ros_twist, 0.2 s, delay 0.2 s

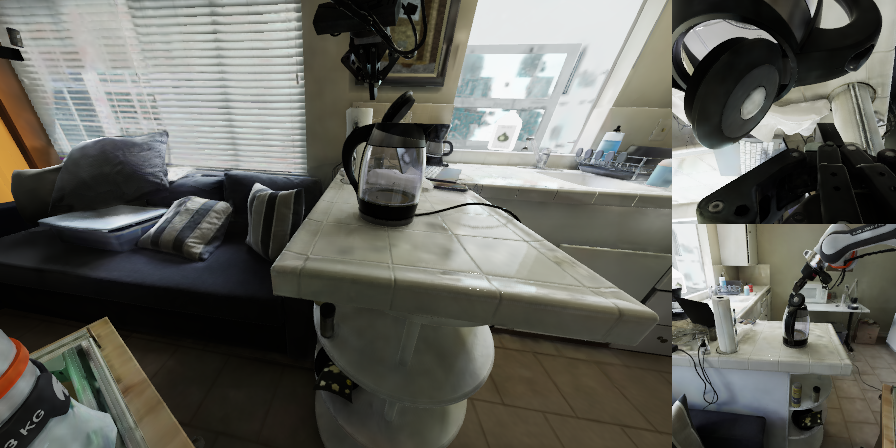R 642 -55 296, 57 11 -82, -17 99 1, 0. Camera 116 -319 228, 75 51 -43, 57 -82 3

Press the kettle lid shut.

twist: {linear: {x: 0.001, y: -0.002, z: -0.002}, angular: {x: -0.03, y: 0.02, z: -0.01}}
gripper: {position: 0.000}
